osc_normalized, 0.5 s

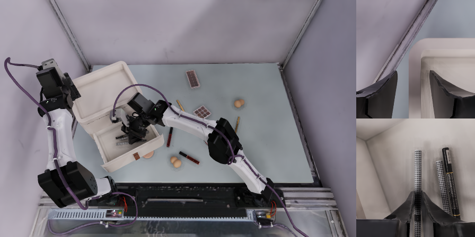R 213 235 120, -25 73 -63, 97 14 -22, 9. L 350 474 270, 74 44 -51, 51 -86 0, 44. Camera -175 7 949, 51 3 -86, 1 -100 -2

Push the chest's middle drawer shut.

[0.022, -0.059, 0.165, 0.003, -0.002, 0.000, 0.48, 0.000, 0.000, 0.000, 0.000, 0.000, 0.000, -0.04]
